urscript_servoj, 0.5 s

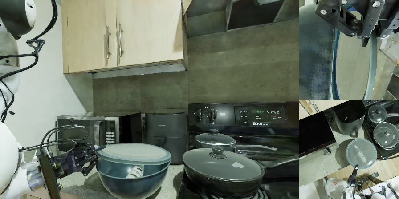R joints 47 20 2 -150 -92 76 79, 439 81 184, 73 -64 22, -17 15 97, 13. Camera 0 -291 359, 93 38 2, 38 -93 -3
servoj([0.8149, 0.3422, 0.0435, -2.6194, -1.6070, 1.3349, 1.3862])
rq_move(218)

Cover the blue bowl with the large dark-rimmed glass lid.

servoj([0.8033, 0.3585, 0.0452, -2.6045, -1.5945, 1.3535, 1.3885])
rq_move(186)
